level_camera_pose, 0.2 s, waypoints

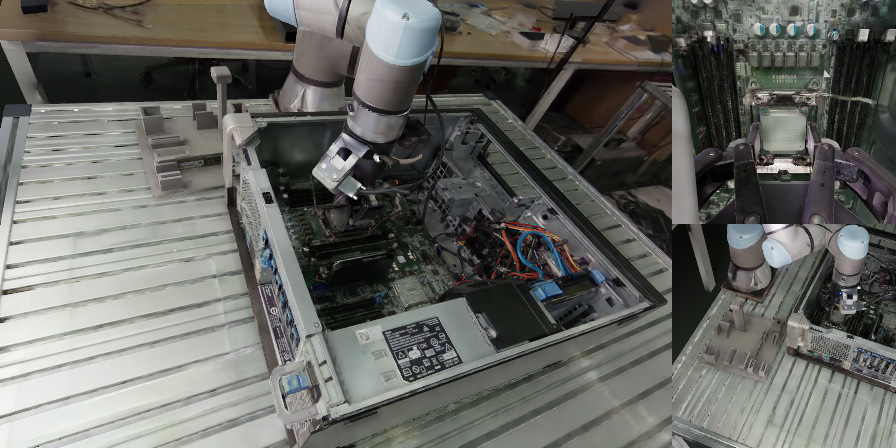R 107 444 429, 0 100 0, -36 0 93, 43. Camera 486, 15 73 67, 98 -20 0
R527611357500600500464500593043

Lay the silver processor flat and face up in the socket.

R527612357500600500465500593033
